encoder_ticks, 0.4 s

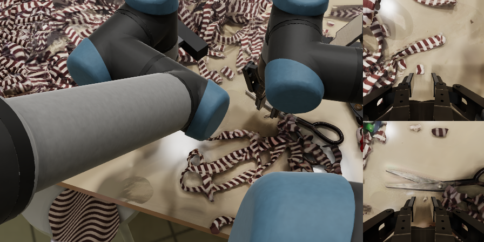R joints -172 -50 83 -123 -90 29, 677 -16 36, 1 0 -100, -36 -93 0, 24. L joints -198 -60 101 -131 -90 13, 618 187 33, 0 0 -100, -52 -86 0, 28. Camera 163 -2 768, 50 16 -85, 31 -95 0
96,1477,2991,647,1025,2383,24,-203,1362,3201,557,1023,2195,28

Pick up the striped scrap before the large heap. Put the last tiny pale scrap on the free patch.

96,1486,2993,640,1025,2383,24,-202,1370,3204,547,1024,2196,28
